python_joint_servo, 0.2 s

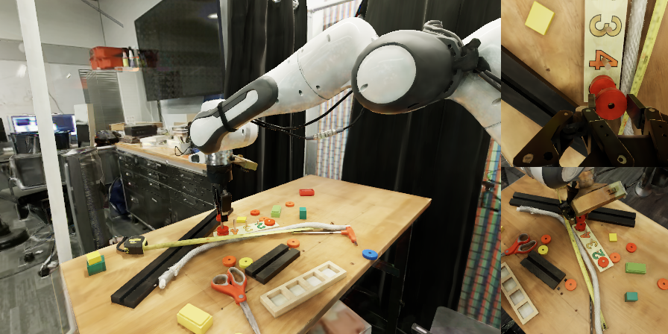R joints 7 39 -4 -77 4 116 -67, 728 54 77, -1 0 -100, -93 36 1, 36. Camera 130 478 406, 71 -66 -24, -69 -73 -4
arm.servo_j([0.127, 0.683, -0.077, -1.346, 0.070, 2.022, -1.168])
arm.gripper.move(0.036)

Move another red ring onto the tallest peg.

arm.servo_j([0.125, 0.685, -0.075, -1.348, 0.073, 2.029, -1.170])
arm.gripper.move(0.016)
